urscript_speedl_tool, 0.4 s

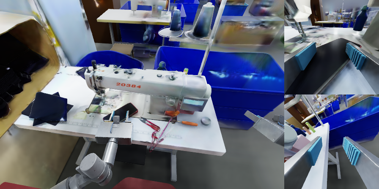R 463 468 328, -3 41 91, 91 39 -15, 44. L -110 556 408, 4 21 98, 100 0 -5, 65. Base. Head 9 46. Camera 586, 0 71 70, 100 0 0

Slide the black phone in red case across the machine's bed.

speedl(in_tool([0.000, 0.000, 0.000, 0.00, 0.00, 0.00]), a=5) # right
rq_move(102) # right
speedl(in_tool([-0.011, -0.035, -0.046, 0.02, 0.00, -0.01]), a=5) # left
rq_move(33) # left
set_base([0.000, 0.000, 0.000])
set_head([0.00, 0.00])
